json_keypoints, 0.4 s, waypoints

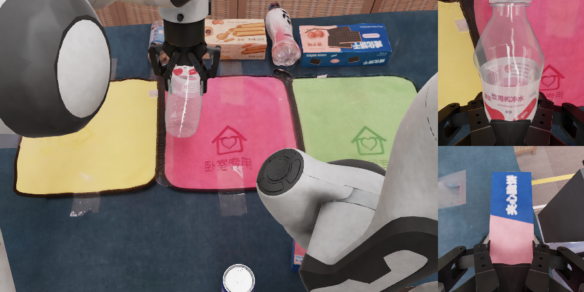R 228 -204 31, -9 -46 -89, -98 19 0, 46. L 563 77 120, -31 3 -95, -9 -100 0, 54. Camera -1 31 813, 52 -2 -85, -4 -100 0
{"right": {"points": [239.0, -149.2, 137.3, 260.2, -210.2, 31.0, 195.5, -197.6, 31.2]}, "left": {"points": [600.1, 73.3, 233.6, 559.6, 40.0, 119.5, 566.6, 113.7, 119.6]}}

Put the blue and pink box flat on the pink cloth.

{"right": {"points": [241.7, -148.5, 157.3, 243.5, -206.2, 51.4, 219.0, -201.7, 51.4]}, "left": {"points": [600.2, 73.4, 233.8, 561.6, 60.3, 119.7, 564.8, 93.7, 119.7]}}
